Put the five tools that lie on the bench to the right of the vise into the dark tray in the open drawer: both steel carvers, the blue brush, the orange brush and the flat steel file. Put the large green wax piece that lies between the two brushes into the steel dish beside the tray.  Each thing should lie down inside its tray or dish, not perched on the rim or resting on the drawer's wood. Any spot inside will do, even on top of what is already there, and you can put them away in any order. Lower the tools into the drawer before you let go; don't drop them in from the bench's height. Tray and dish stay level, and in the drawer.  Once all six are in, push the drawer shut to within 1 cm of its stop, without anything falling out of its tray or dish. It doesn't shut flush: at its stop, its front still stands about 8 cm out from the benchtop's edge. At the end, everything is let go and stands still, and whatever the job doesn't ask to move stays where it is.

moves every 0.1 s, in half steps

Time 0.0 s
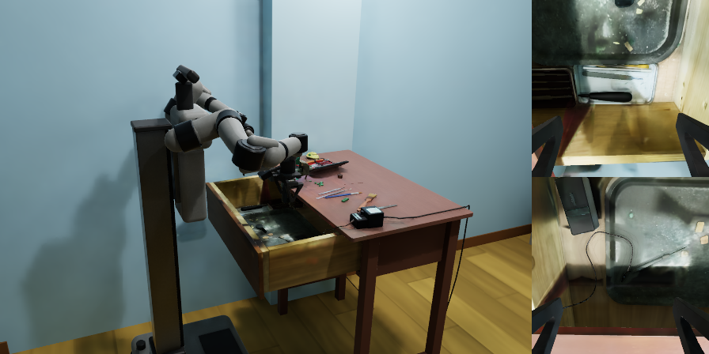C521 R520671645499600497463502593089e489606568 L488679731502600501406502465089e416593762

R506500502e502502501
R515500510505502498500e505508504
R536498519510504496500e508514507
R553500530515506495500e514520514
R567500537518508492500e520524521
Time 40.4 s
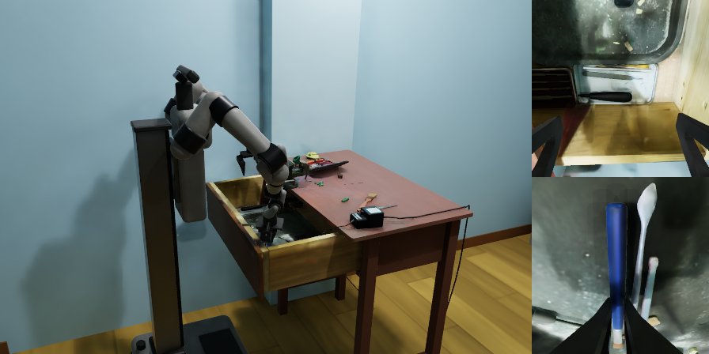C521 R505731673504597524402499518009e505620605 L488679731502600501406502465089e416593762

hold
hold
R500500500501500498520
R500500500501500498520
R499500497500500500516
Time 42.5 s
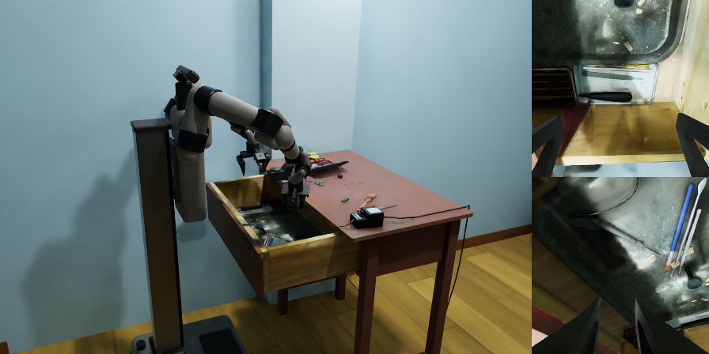C521 R531688661506597525402501518028e501589594 L488679731502600501406502465089e416593762

R524410482e473446481
R506462490e488478491
R496494494
R494500498
R494500498
R495500496
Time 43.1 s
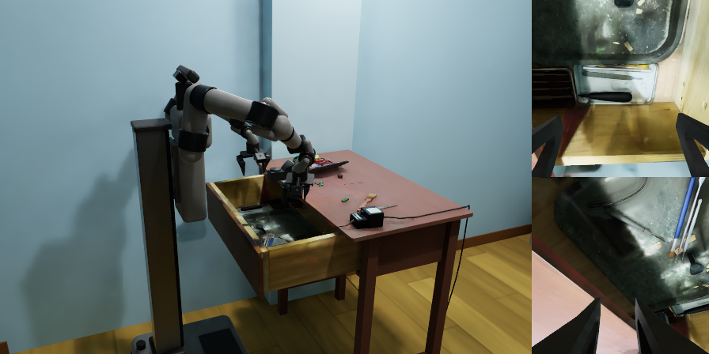C521 R534680660507596525402502519028e498583592 L488679731502600501406502465089e416593762

R495500496
hold
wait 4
R512500503503502499500e504504501
R549496513505506493500e512512509
R596490523509514488500e522522520
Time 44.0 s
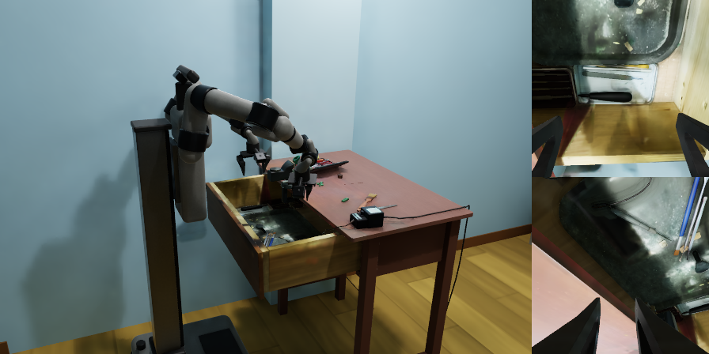C521 R539679660509596526403503524028e499585593 L488679731502600501406502465089e416593762

R634484532513522484500e531534530
R648484533515526484500e535544536
R654490525517532485500e536552540
R646498511519536490500e533554541
R628508497519538495500e529556540
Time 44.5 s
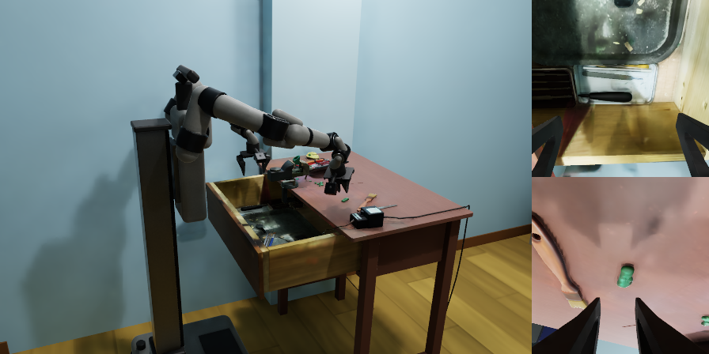C521 R578673664530589534415509552028e507595601 L488679731502600501406502465089e416593762

R607518487520538499500e522554537
R579528480518534503500e517548533
R553532480514526503500e512538524
R527524491507514503500e507526516
R509510504e503512510
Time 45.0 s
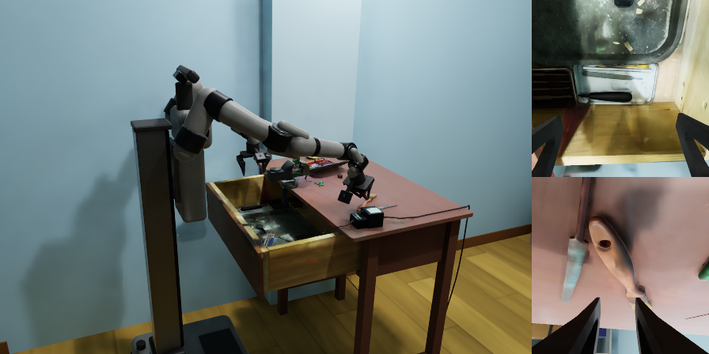C521 R594678659537586536430501571028e510604607 L488679731502600501406502465089e416593762

R501504507
R501500507
R502500505
hold
hold
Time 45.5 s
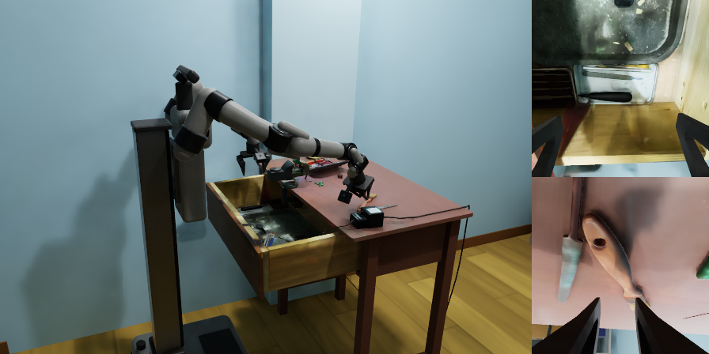C521 R594678660537586536430500571028e510604608 L488679731502600501406502465089e416593762

hold
hold
hold
R499512502501500498515
R499524502500500500515
R498524499500502500508
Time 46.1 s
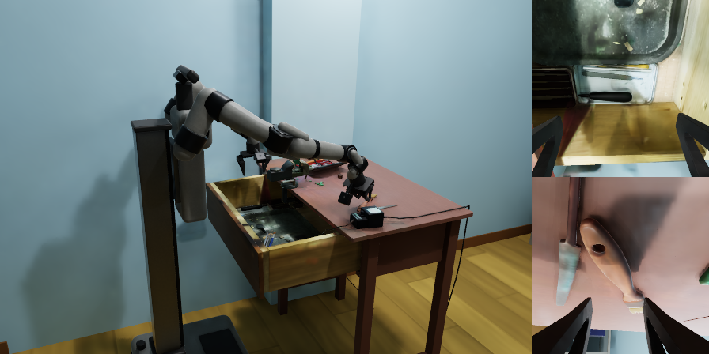C521 R594680660537585536430500571041e510605608 L488679731502600501406502465089e416593762

R497522501
R501518498e502498512
R501520496e502498516
R500516500
R502504505
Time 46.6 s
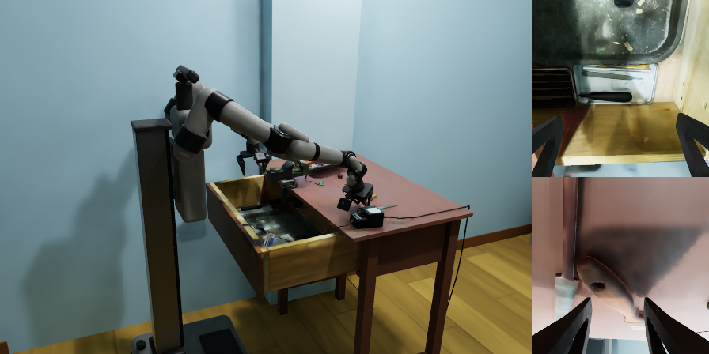C521 R594685660538585536430501571042e510606610 L488679731502600501406502465089e416593762

R500508504
R502508501
R500510500
R499506502500500500460
R497504501500500500460e501496509
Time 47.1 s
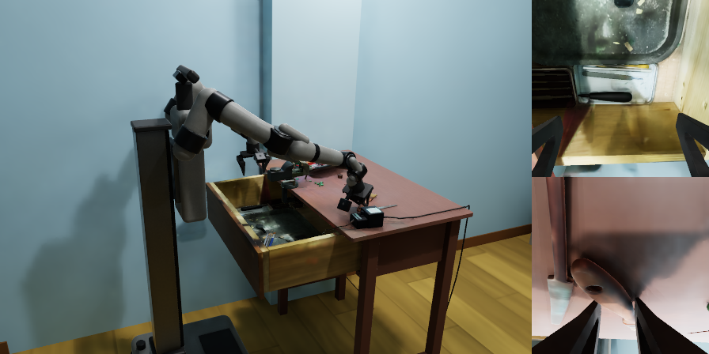C521 R595686660538585537430501571024e511607611 L488679731502600501406502465089e416593762

R498504499500500500473
R499504497499500502480
R501502498499500502480
R498504499499500502480
R496496499
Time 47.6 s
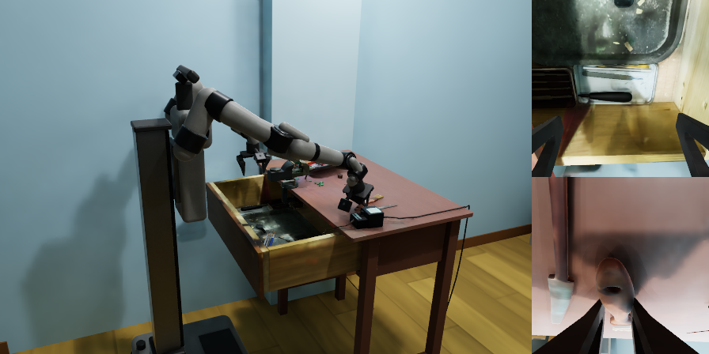C521 R595686660538585537430501571021e511606612 L488679731502600501406502465089e416593762

R498486499
R499476497
R503466499
R506460496
R505462493
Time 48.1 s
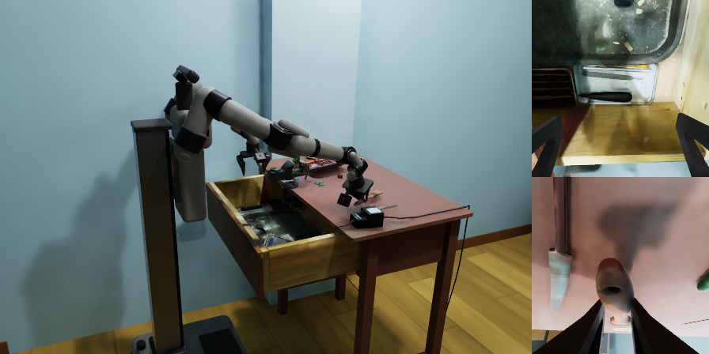C521 R594681661537585537429500571021e510603611 L488679731502600501406502465089e416593762

R503474493
R505486493
R505494493
R502496494
R501496498
R502496494
R504496495
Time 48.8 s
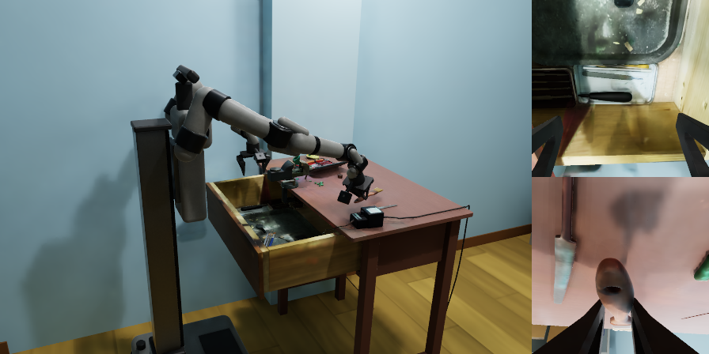C521 R594678661537585537429500571021e510602610 L488679731502600501406502465089e416593762

R504496495
hold
hold
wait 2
R499498497499498497490e498496495
R493492495496494494490e495490485
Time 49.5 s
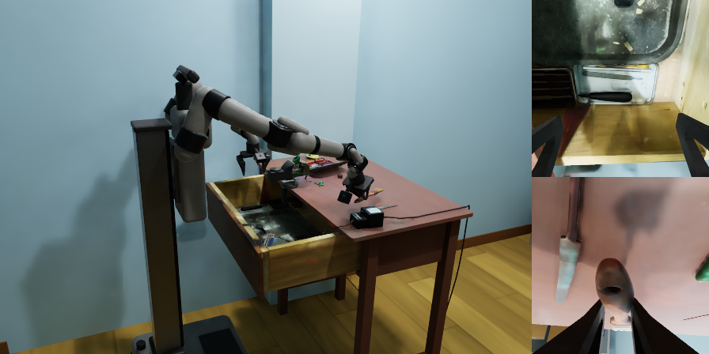C521 R594678660537586536429502570021e510600609 L488679731502600501406502465089e416593762

R488482493493486491490e491480475
R478472496492478488490e487470467
R463470490488472487490e480460458
R443476481488470487490e471454448
R424482474489468489490e464450440
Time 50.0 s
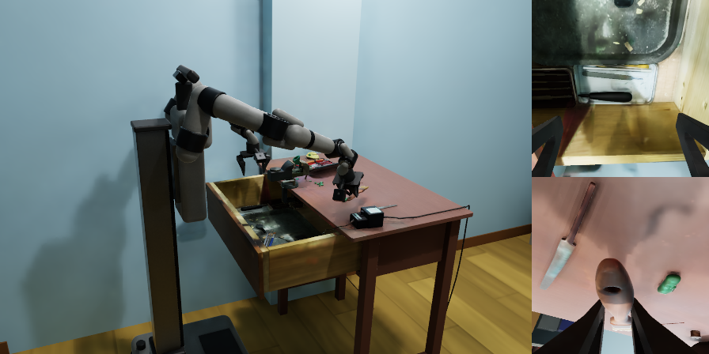C521 R582675657536586535416514552021e505592600 L488679731502600501406502465089e416593762

R407490467490468494490e458448438
R389494464493468497490e449448439
R369498467495470502490e441450438
R354500472500474506490e436454440
R350496481507476509490e432458445
